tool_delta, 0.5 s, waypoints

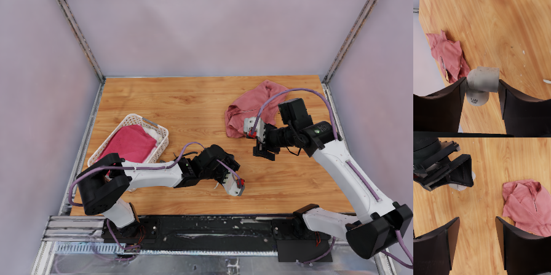R 156 732 408, -68 69 25, 10 -25 96, 57. L 73 857 403, 71 62 32, -38 73 -57, 50. Camera 953, -1 86 52, 100 1 0

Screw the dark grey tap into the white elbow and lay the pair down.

R575507639541506482499 L592535440540530541458
